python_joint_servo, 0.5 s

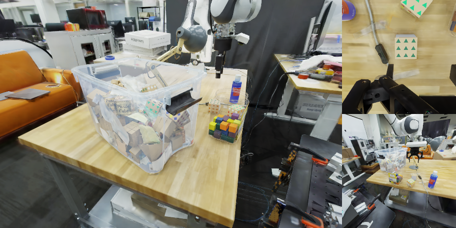R joints -19 21 -5 -111 2 132 -43, 565 -242 203, -2 -1 -100, -30 95 0, 78. Camera 241 499 433, 56 -66 -49, -77 -64 -2
arm.servo_j([-0.324, 0.374, -0.080, -1.945, 0.032, 2.309, -0.753])
arm.gripper.move(0.078)

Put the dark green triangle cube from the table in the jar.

arm.servo_j([-0.353, 0.521, -0.064, -1.911, 0.068, 2.439, -0.806])
